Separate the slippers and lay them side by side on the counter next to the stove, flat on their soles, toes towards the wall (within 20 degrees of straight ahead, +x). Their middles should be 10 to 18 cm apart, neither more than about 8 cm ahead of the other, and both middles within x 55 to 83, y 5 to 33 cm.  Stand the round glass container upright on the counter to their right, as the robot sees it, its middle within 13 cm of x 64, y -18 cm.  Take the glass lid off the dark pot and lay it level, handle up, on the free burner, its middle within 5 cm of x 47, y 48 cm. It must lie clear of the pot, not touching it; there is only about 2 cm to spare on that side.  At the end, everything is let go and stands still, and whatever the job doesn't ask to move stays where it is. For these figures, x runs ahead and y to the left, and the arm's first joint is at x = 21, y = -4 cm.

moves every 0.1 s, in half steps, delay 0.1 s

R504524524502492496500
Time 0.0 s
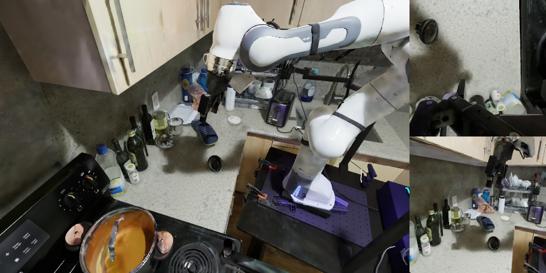C538 R502591402480598496454487412088e634525385

R507548549507484492500
R512584589511472487500
R511610623515464485500
R510624643517458483500
R507630651517454481500
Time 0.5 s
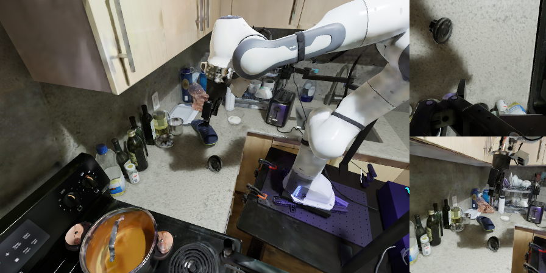C538 R505605415488599499468495406088e628523389

R503626653517452481500
R499622654518452479500
R495618656518450479500
R491616658518450479500
R484610663518450479500
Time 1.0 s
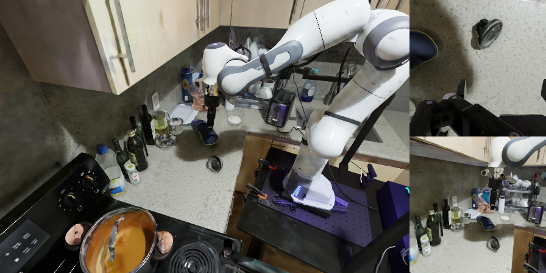C538 R507629443500600508497508400088e612521397

R478606667520450479500
R474602671520450479500
R470600672518450479500
R465598676518450479500
R463596680518450479500
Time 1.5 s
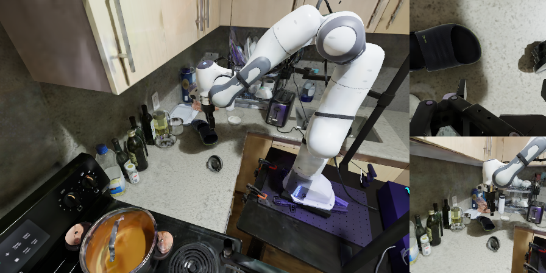C538 R506648472509598520528517405088e592524410

R463580658515456481500
R464566634513464485500
R470538588509476491500
R474516552506486496500
R482500531506490498500
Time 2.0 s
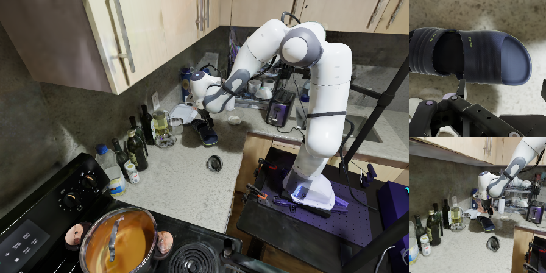C538 R502661492514595528547518414088e578531421

R487492519504494500500
R491490515504494500500
R493492514
R495494512
R497498508
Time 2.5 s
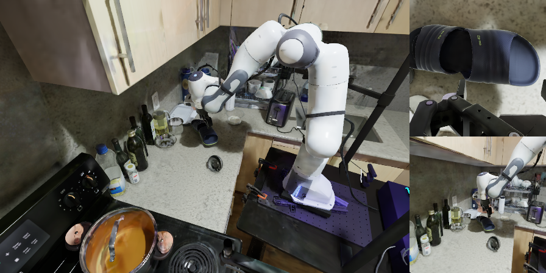C538 R501660494513595530549520415087e576532422

R500500506
R500502504
hold
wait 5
R504522506
R505544514
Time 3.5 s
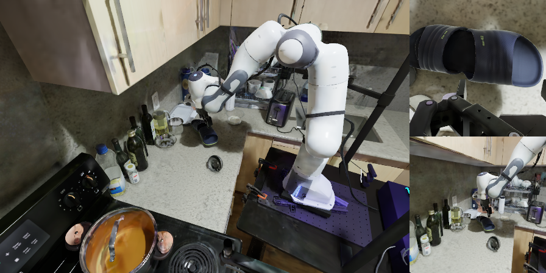C538 R501660495513594530550520416087e576533423

R510580525
R512608533500498500500
R512612533
R508608533
R502578524
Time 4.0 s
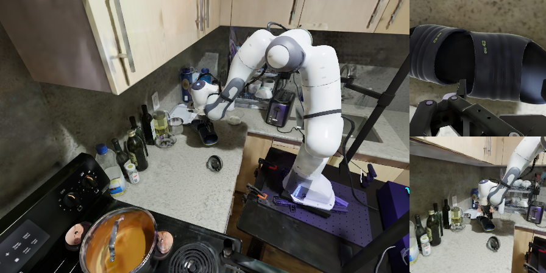C538 R504677500512595530553519417087e570538428

R497550518
R493522510
R494504504
R496496502
R498496500
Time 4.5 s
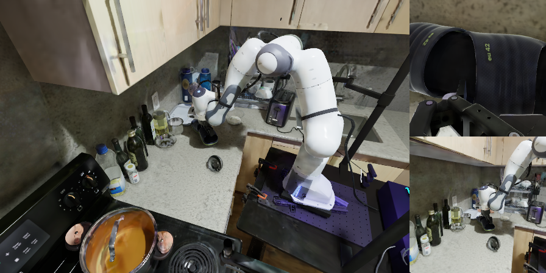C538 R503683502512595530553519417087e566543432

hold
hold
hold
hold
hold
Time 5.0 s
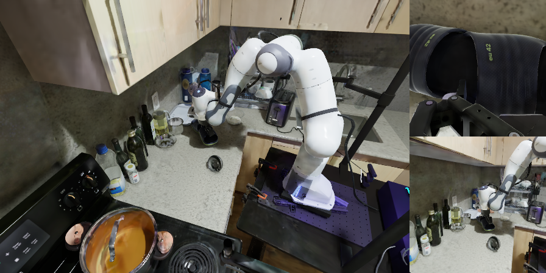C538 R503683502512594530551520417087e566543432

hold
hold
hold
hold
R500498496500500500460
R500498496500500500460
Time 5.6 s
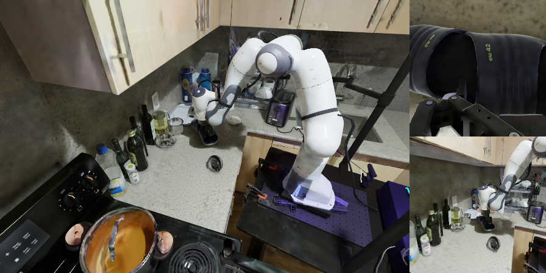C538 R503683502512594531551520416084e566543432

R500498498500500500460
R502498498500500500460
R502498498500500500460
R502498500500500500460
R502498500500500500460
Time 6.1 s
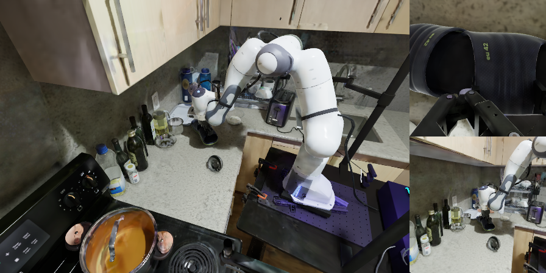C538 R503683502512594531551520416059e566543432

R502498500500500500460
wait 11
R509498483
R521498465
R536496440
R550494421
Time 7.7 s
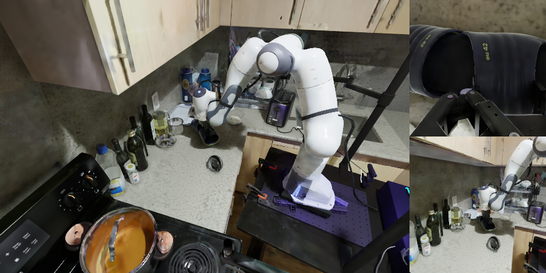C538 R505683499512594531551521416059e567541430

R559492408
R563490400
R565486400
R565484400
R556458420
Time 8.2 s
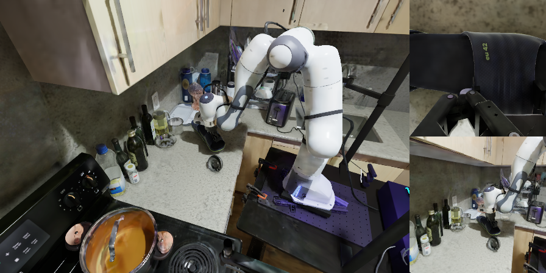C538 R515683482513594530551520417058e573534423

R542432439
R527420464
R520418479
R515440489
R509464493
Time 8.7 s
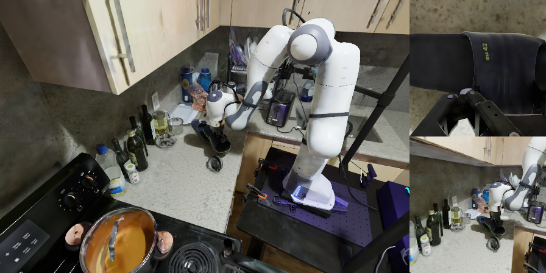C538 R520672475511594531551522417058e583528417

R504482494
R502492496
R500496498
R498494498
R496494500
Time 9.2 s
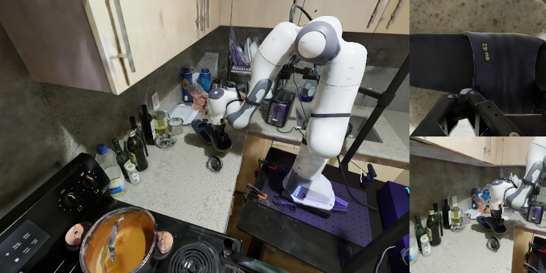C538 R522671474511594531550521416058e586526415

R494494502
R494494506
R498498506
R500500504
hold
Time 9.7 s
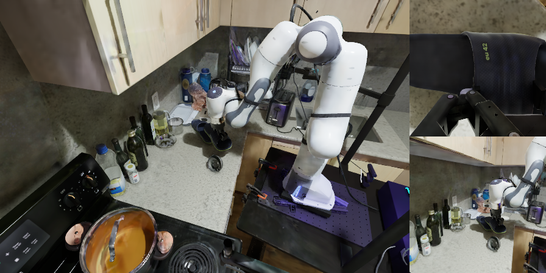C538 R521670474512594531551521416058e586526414

hold
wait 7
R489476487500516500490
R480448474500532500490
R456422447500552500490
R435404421502566502490
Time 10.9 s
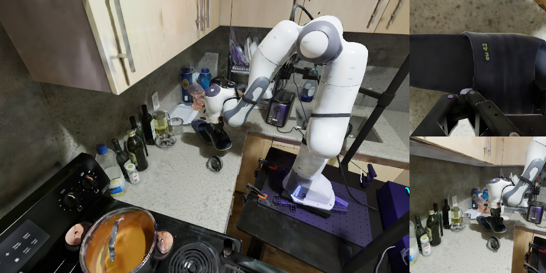C538 R519666472517595528541519411058e586526413

R430422413504578502490
R434446415506584500490
R432476413506590500490
R426496411506592498490
R415508406504594498490
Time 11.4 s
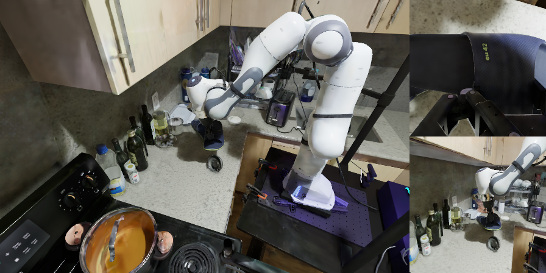C538 R508654455526595518492520402058e585526409

R407514403504594496490
R405514403504594496490
R405514403506594494490
R405512403506594494490
R407512403506594494490
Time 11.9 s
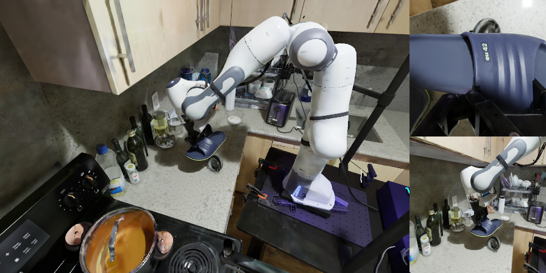C538 R493654435532595501440520422058e574531409

R412516410506596494490
R418522416506596494490
R418534414504594494490
R414546408504590494490
R409572399504590494490
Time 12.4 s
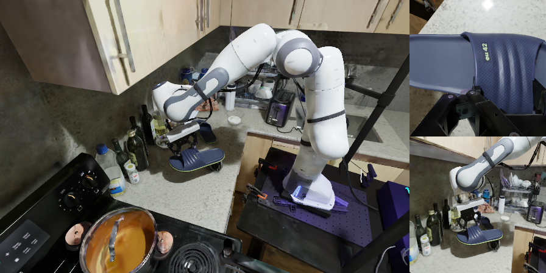C538 R480656419528595485410521462058e565536408

R399596395504592494490
R403616399504594494490
R406628407504596494490
R426618435504574496490
R447602458504550496490
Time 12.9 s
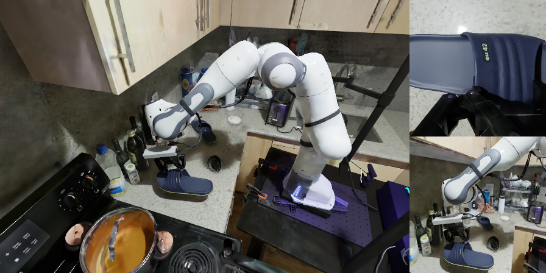C538 R464673397517594470405523519058e553545406

R465584481504530498490
R474570492504518498490
R482556499504512498490
R486546499504510498490
R488534499504508500490
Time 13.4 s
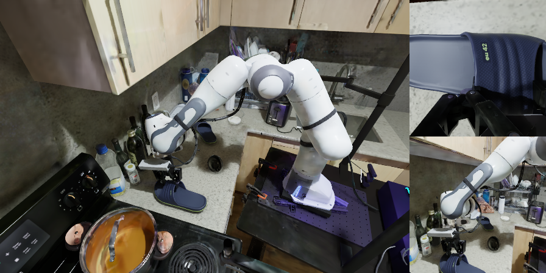C538 R461684395515594469407524528058e547552405

R488524499504508500490
R490518497504508500490
R490516497504508500490
R492516497504506498490
R492516497504506498490
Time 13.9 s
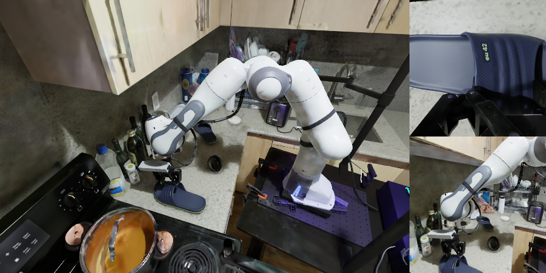C538 R460686395515594469407524529058e546553405

R494516500504506498490
R496512502
R498508504
R500502506
R500500506
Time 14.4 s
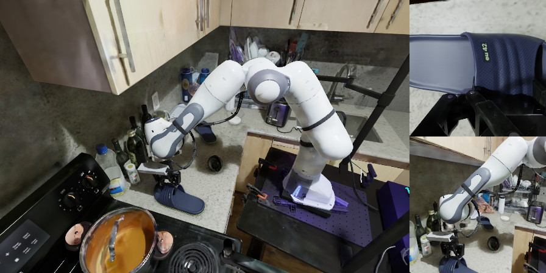C538 R459688394515594470408524531058e545554405

R500498506
R500500504
hold
hold
hold
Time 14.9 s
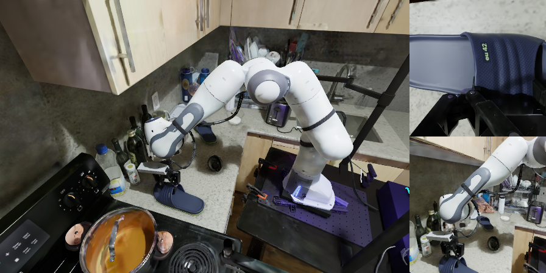C538 R459688395514594470408524532058e545554404

hold
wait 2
R502500498500498500530
R502500498500498500530
R502500498500498500530
R502500498500498500522
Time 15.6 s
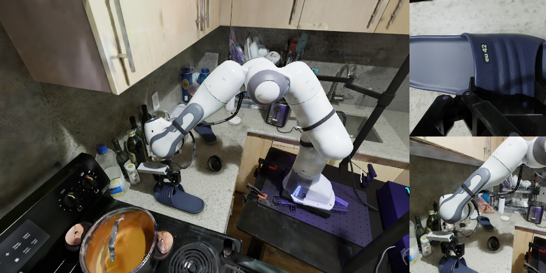C538 R459688395514594470408524532070e545554404

R502498500500498500513
hold
hold
hold
hold
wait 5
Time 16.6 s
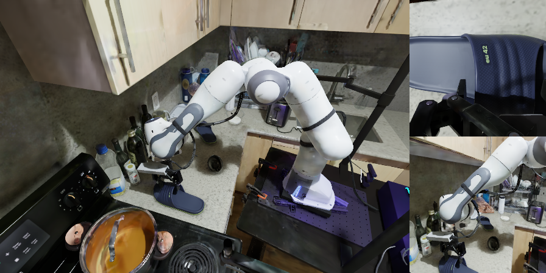C538 R459688394514594470408524531087e545554404

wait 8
R499472510
R495448518
R491412539
R490384559
R507400605502512498500
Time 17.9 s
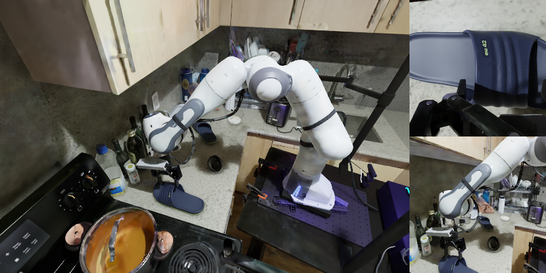C538 R458679399515594471408524531087e548551406

R522426640504524496500
R538462665507530492500
R548488676507534492500
R552500672507534490500
R552502668507534490500
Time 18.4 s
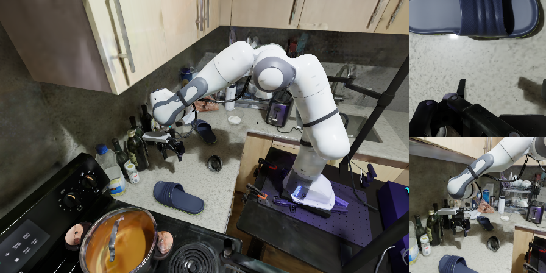C538 R463669431513595472415525546087e553547414

R548500666507534490500
R542498665509534493500
R536498669509534493500
R532500671509534493500
R530506675509534491500
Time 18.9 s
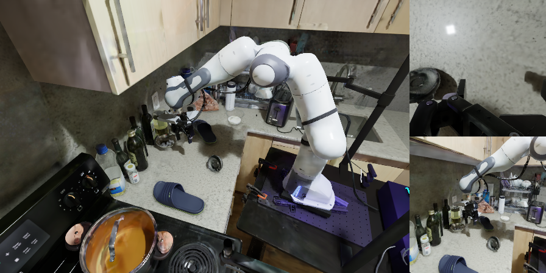C538 R475667464511596474427526563087e556548423

R527510676509534491500
R525512678509534491500
R523514680507534490500
R521514682507534490500
R519514684509534491500
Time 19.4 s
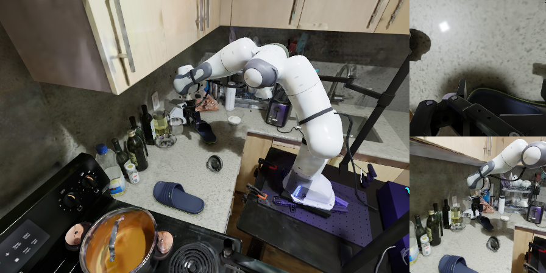C538 R485666498511596475443526578087e556556435

R517516686509534491500
R515516686509534491500
R505518657507530492500
R497522632506524494500
R482524581504516496500
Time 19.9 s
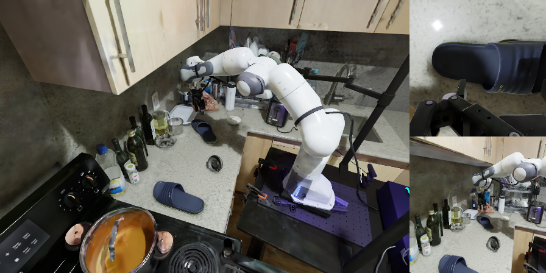C538 R493664527512597477459526588087e556570449

R469526540504508498500
R463524511
R462518499
R468512496
R474510496
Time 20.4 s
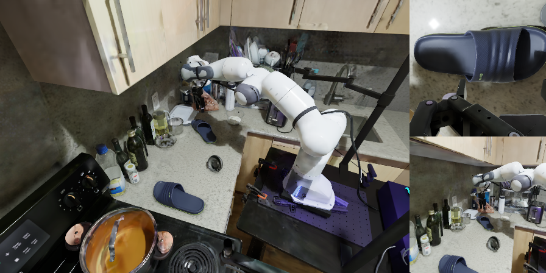C538 R493666535513597478463525590087e556585456

R478510498
R482506497
R488502497
R494498500
R500496500
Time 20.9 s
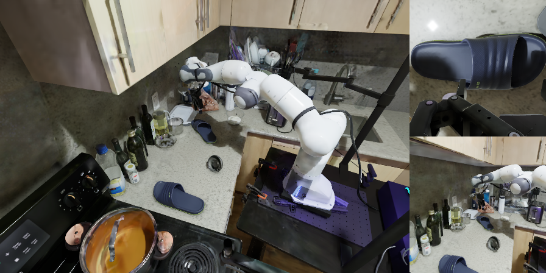C538 R490668534512597479464524590087e556588457

R502496500
R504498500
R506498500
R504498500
R504500498
hold
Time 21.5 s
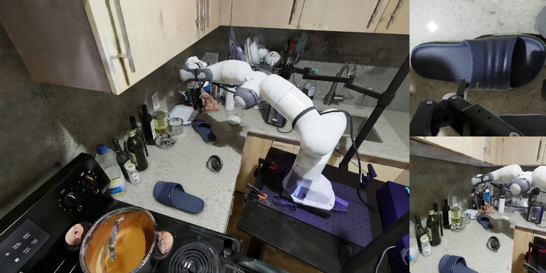C538 R490668535512597478464524590087e556588457

hold
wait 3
R500496500
R500496500
R498496500
hold
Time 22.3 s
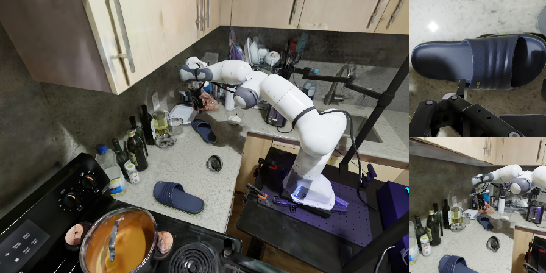C538 R491668535512597478464525590087e556588457

hold
hold
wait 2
R500522494
R503542488500500500500
R507572480
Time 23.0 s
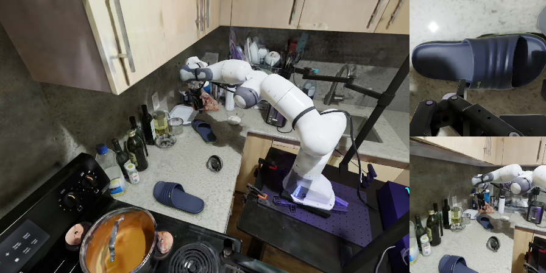C538 R491668534512597478464525590087e556587456

R510592473500502500500
R512590471
R512582473
R510554479
R505532486
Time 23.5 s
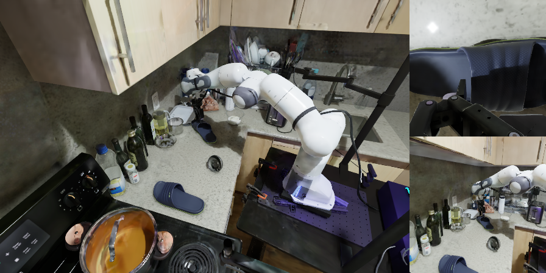C538 R493685530512597478466525590087e554586454

R501510492
R498500496
R496496500
R494496500
R494498502
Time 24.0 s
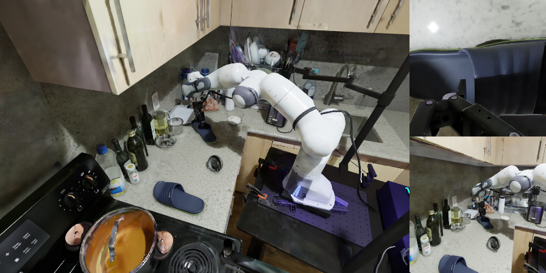C538 R494688529513597477466526590087e553584453

R494500502
R494500500
hold
hold
hold
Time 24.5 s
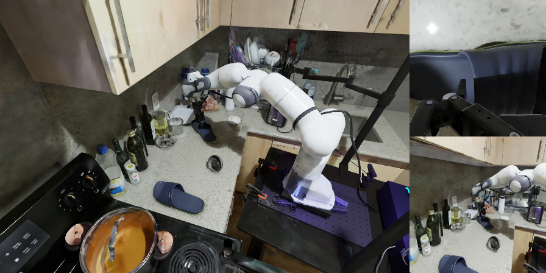C538 R493688529512597478465525590087e553584453

hold
hold
R502500502500502500460
R502500502500502500460
R502500502500502500460
R500500502500502500460
